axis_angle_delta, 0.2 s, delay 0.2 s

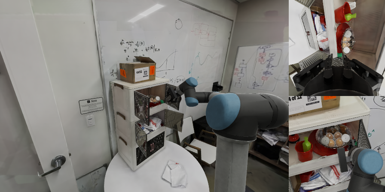R 730 -137 672, 76 7 -64, 64 8 77, 34. Camera -17 497 1009, 84 -45 -31, -47 -88 -1

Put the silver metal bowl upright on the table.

position: 2.4 1.3 -0.7; rotation: -0.09 0.92 0.39 7.8; gripper: 3.4
